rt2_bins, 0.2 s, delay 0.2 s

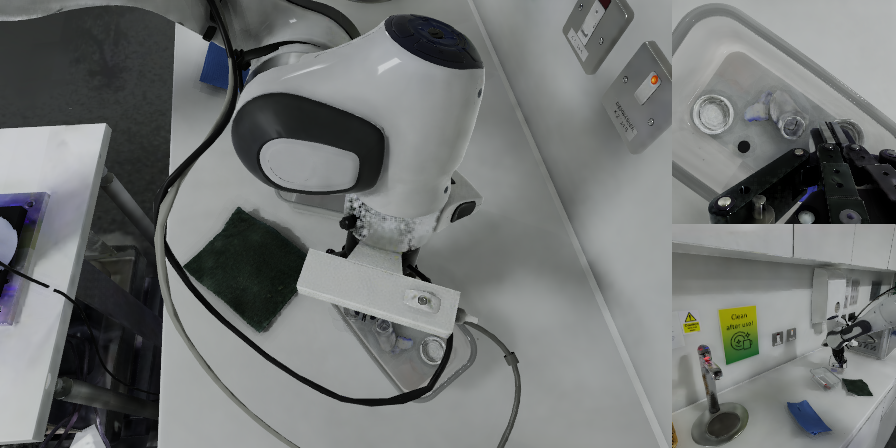R 646 -196 33, -10 -26 -96, -93 37 -1, 3. Camera 598 -340 555, 3 45 -89, 100 -7 0

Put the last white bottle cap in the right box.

0 128 128 128 128 128 128 206
